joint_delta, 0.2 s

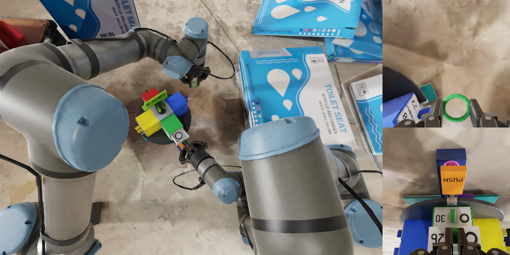R joints 5 -136 -142 38 47 -132, 276 20 151, 63 44 -64, -57 82 0, 9. L joints -119 -134 -81 -57 90 316, 555 -19 178, 0 0 -100, 25 -97 0, 35. Camera 75 7 945, 33 -1 -94, -1 -100 1

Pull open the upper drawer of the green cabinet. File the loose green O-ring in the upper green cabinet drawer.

R503502498498498504491 L498510489501500495465
